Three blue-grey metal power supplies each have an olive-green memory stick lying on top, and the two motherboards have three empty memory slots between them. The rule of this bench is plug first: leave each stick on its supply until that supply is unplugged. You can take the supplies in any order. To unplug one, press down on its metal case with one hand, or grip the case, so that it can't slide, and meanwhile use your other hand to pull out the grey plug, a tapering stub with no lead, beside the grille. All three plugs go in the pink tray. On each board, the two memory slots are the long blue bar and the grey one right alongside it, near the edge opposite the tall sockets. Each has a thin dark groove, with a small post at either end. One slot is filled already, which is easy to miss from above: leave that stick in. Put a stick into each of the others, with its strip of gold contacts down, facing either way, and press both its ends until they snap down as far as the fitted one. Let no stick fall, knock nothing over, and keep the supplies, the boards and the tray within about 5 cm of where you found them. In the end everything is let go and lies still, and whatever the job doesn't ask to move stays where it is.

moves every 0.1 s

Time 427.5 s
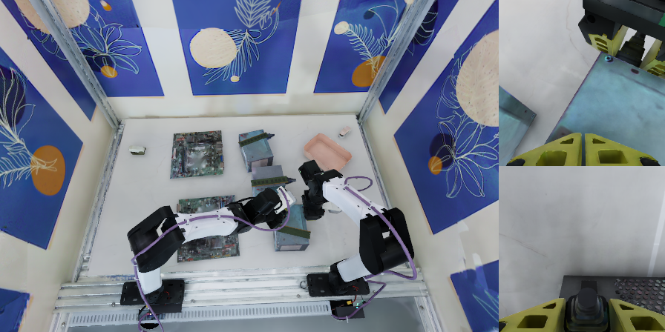C559 R554738342500600502504502400024 L532725342565564540553500415000

R518509497497499490490 L503491501502501497500
R518509497497499490490 L503498501
R518509497497499490490 L502499501
R518509497497499490490 L502499501
R518509497497499490490 L502500502
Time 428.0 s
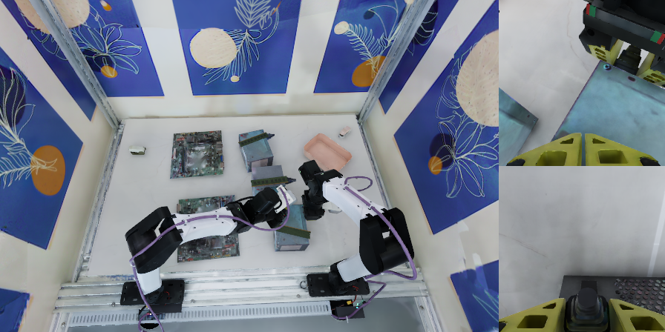C559 R554738342500600502504502400024 L532724342566563541553500415000

R518509497497499490490
R518509497497499490490
R518509497497499490490 L500502500
R518509497497499490490 L499504500
R518509497497499490490 L499504500
R518509497497499490490 L499504500
R518509497497499490490 L498510500498500502500
R518509497497499490490 L497514500498500503500
R518509497497499490490 L497515500498500503500
R518509497497499490490 L497518499497500504500
R518509497497499490490 L497521499497500505500
R518509497497499490490 L497524499497500505500
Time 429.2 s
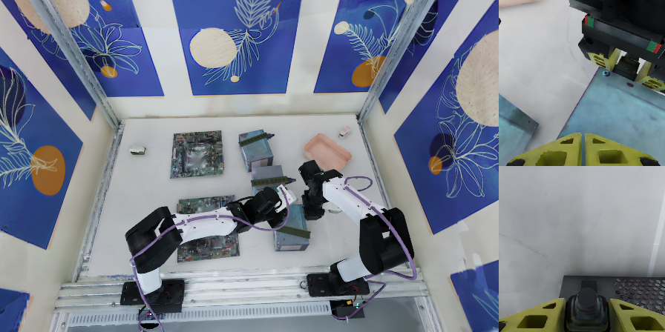C559 R554738342500600502504502400024 L533723342567562541552500415000

R518509497497499490490 L497527498496500506500
R518509497497499490490 L497528498496500506500
R518509497497499490490 L497529498496500506500
R518509497497499490490 L496525499496500505500
R518509497497499490490 L497522499497500505500
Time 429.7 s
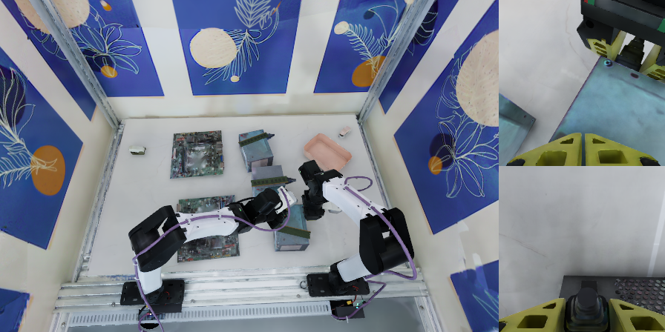C559 R554738342500600502504502400024 L533726342566564540552500415000

R518509497497499490490 L497519499497500504500
R518509497497499490490 L497519498497500504500
R518509497497499490490 L497519499497500504500
R518509497497499490490 L497519498497500504500
R518509497497499490490 L497516498498500504500
R518509497497499490490 L498510498498500503500
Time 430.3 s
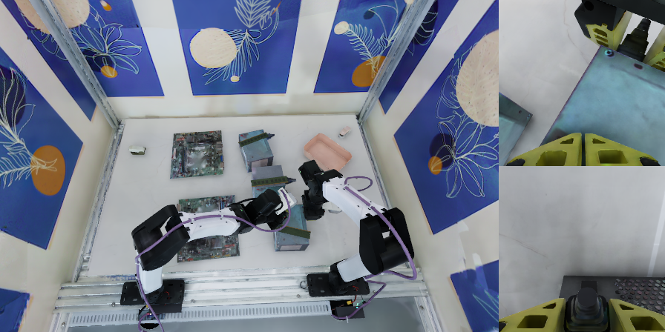C559 R554738342500600502504502400024 L533729342565565539552500414000

R518509497497499490490 L498507499
R518509497497499490490 L497507499
R518509497497499490490 L498507499
R518509497497499490490 L498507498
R518509497497499490490 L498507498
R518509497497499490490 L498507499
R518509497497499490490 L497506499
R518509497497499490490 L498507499
R518509497497499490490 L498506499
R518509497497499490490 L498506498
R518509497497499490490 L498506499
R518509497497499490490 L498506499
R509504499499500495490 L489525494495500507500
R501500500500500500490 L480543488492500513500
L471558483489500518500
R503500500 L462574477486500524500
R504500500500500498490 L459576477486499524500
R505500500500500496490 L455579476485499526500
